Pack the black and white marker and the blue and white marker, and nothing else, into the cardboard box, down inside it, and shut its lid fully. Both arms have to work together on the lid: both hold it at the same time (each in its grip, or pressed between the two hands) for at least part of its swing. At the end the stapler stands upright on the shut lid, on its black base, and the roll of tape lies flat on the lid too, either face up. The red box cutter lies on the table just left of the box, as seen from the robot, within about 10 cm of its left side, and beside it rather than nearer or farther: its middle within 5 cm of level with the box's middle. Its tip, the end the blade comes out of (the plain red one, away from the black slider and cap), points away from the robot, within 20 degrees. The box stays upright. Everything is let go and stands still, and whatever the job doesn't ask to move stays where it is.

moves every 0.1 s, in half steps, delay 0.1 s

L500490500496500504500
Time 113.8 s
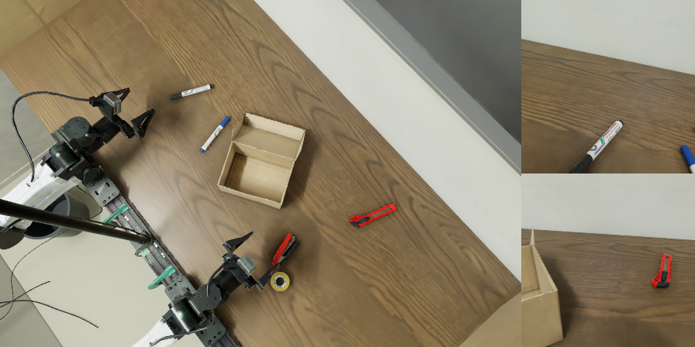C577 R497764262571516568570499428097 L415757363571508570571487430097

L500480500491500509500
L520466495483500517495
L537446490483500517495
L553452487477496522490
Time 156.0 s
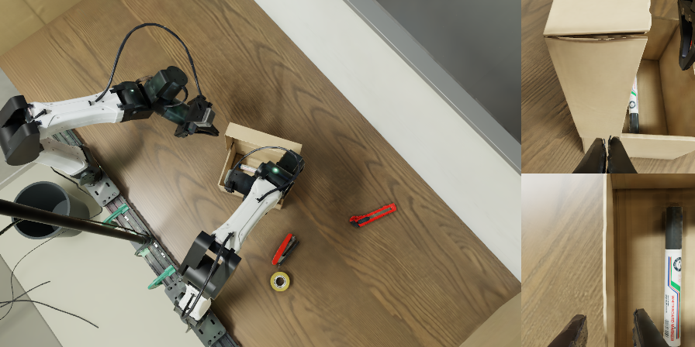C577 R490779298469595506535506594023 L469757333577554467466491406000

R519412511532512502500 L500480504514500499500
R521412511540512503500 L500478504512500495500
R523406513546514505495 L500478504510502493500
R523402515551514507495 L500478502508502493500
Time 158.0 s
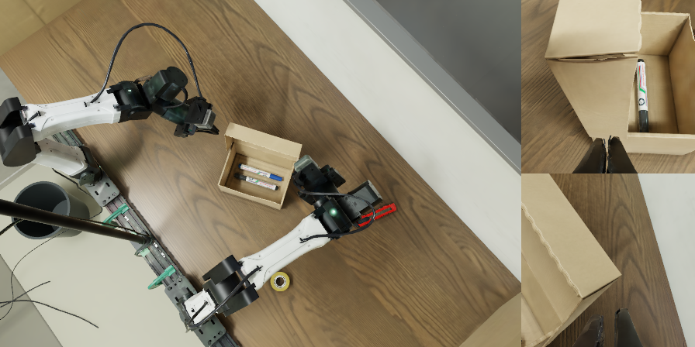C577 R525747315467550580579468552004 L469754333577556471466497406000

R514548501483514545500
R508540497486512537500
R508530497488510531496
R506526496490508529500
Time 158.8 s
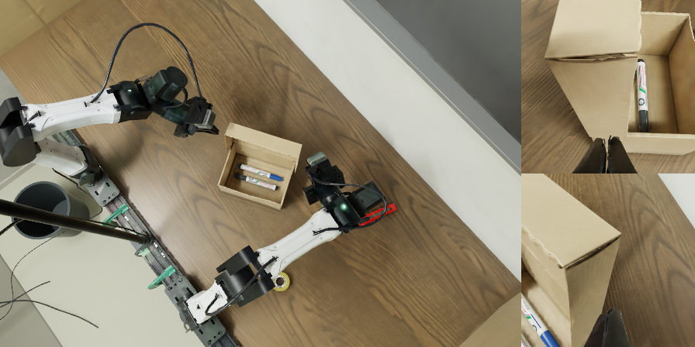C577 R525756315460550577588497548000 L469754333577556471466497406000

R506522498493506518500
R506520498493504516500
R506516498495504514500
R506510498499502508500
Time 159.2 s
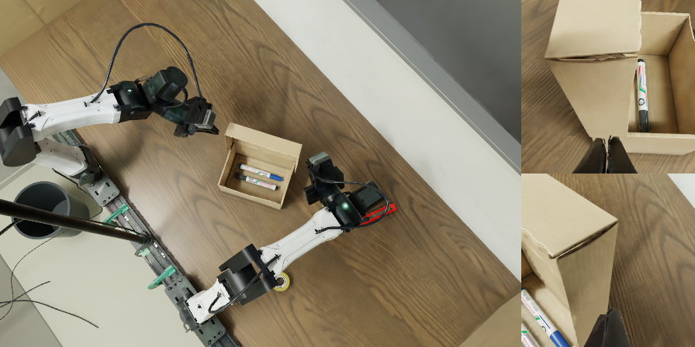C577 R525759315458550576589505546000 L469754333577556471466497406000

R506506498500502506500
R506506498
R506506498500502506500
R506506498
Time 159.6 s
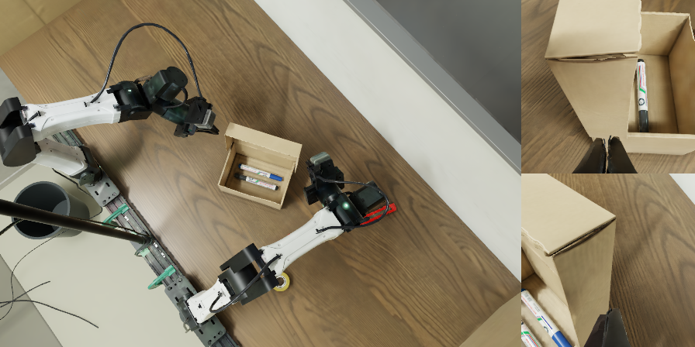C577 R525759315458550576589506545000 L469754333577556471466497406000

R504504498
hold
hold
hold
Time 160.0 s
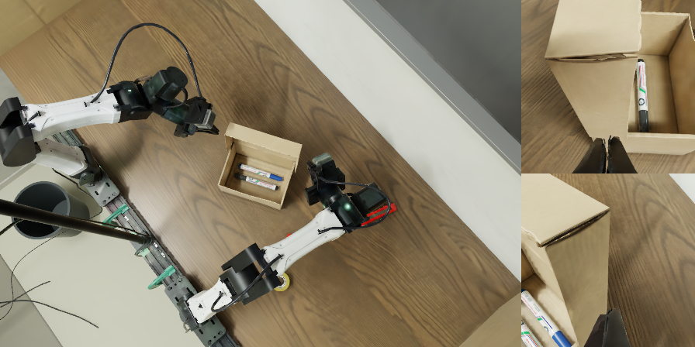C577 R526759314457549576589508545000 L469754333577556471466497406000

R491500511 L510498503
R481498519 L518498507
R477500520 L520498507
R469502512 L525504508
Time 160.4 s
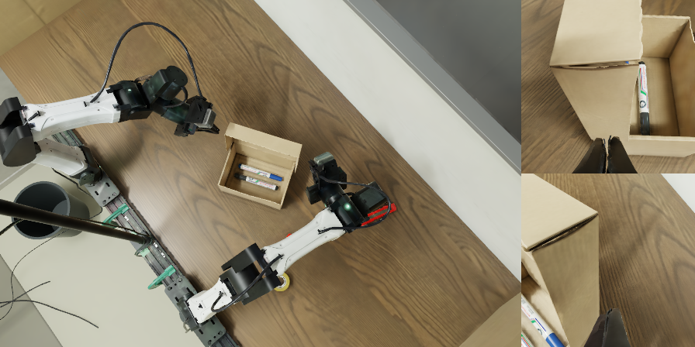C577 R527759316459548577590507543000 L470753334578555471466498406000

R463500510 L526510506
R460494509 L528510506
R462488508 L528508504
R466482504 L522508503
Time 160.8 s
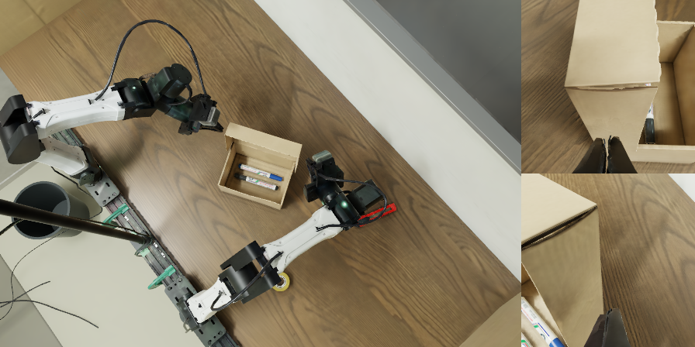C577 R525762317458548577590510543000 L473753335578555470466498406000

R470482502 L522508501
R474484502 L526510500
R476486502500496494500 L526510500
R476486502500496494500 L522510503
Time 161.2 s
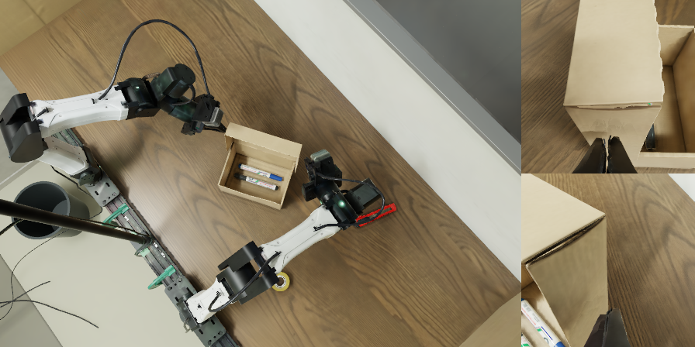C577 R524761317458548577590510543000 L475753334577555470465497406000

R476486502500496494500 L516508503
R480488501500498494500 L516508503
R490494501 L514508503
L514508503
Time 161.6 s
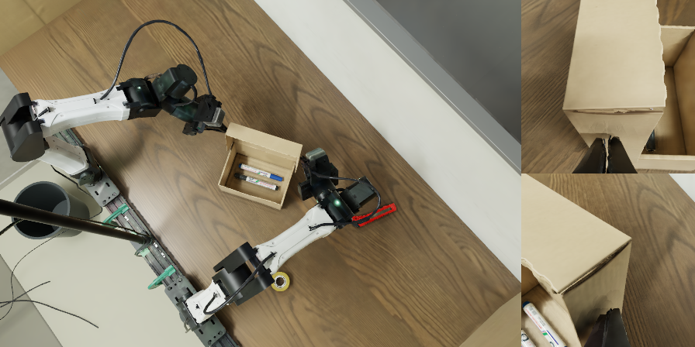C577 R521759317458548577589508544000 L475753334577556470466497406000

R500506498 L514508503
R500506500 L510508501
R498504500 L508508499
L506506498
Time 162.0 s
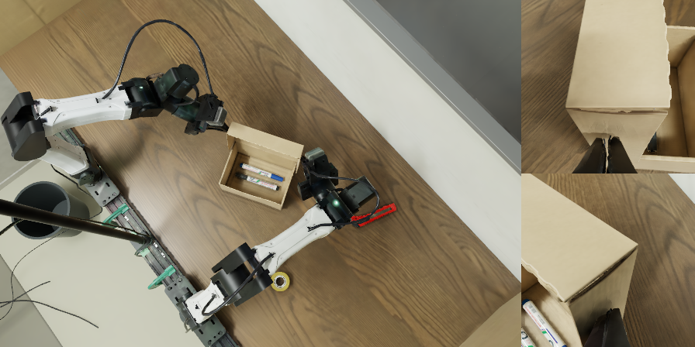C577 R522759317459550576590507544000 L476753335578556471467497406000

L506506498
L506504498
L504504496
L504504496
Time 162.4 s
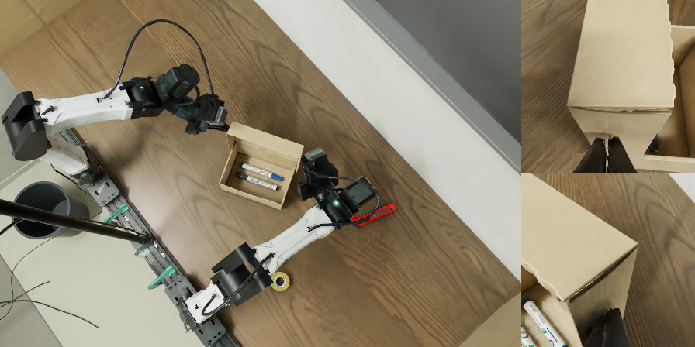C577 R522759317459550576590507544000 L476754335578556471467497406000

L504504496
R489504485 L497506480
R482510469 L490510465
R475516454 L480518443
R469520450 L467526428
R467526450504494498500 L463532424496504502500
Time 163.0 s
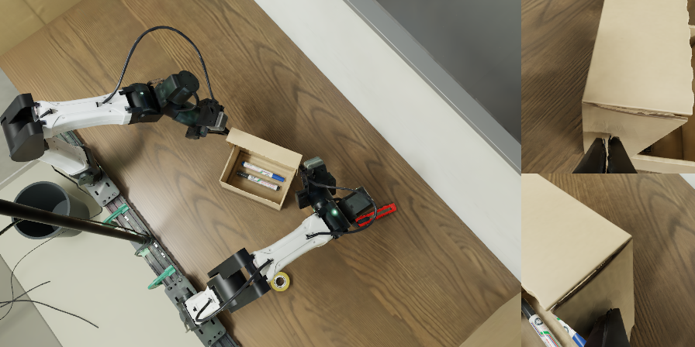C577 R520762311460550577591510541000 L476755331578557473468499405000

R467530454506492496500 L463538426494504502500
R467536460508492495500 L466542432494502500500
R470540466510492495500 L468544438
R472544474510492497500 L470548444
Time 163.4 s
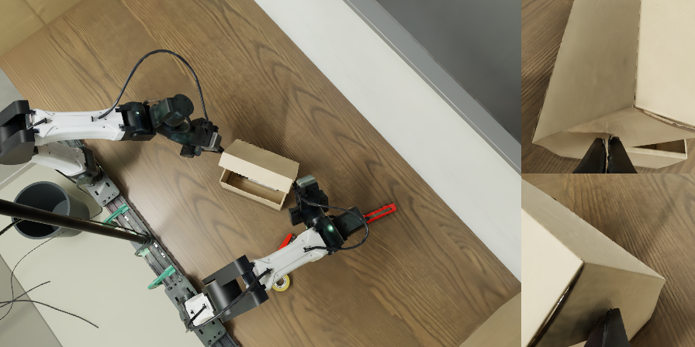C577 R516771300460552576591510541000 L471763320577557472467499406000

R475546478510492497500 L473552450
R477548487510492497500 L475554458
R480552493508492499500 L478558465
R482536501508494501500 L482544475
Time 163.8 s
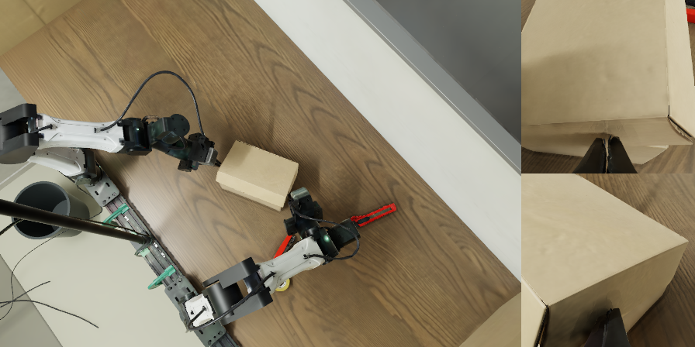C577 R514778296461552576591507541000 L469771315578556473468500405000

R484540503506494506500 L485548479494504504500
R484540507505494510500 L487548483496504504500
R484538507505494510500 L485546485496504504500
R483536509507494510500 L485542487496504504500
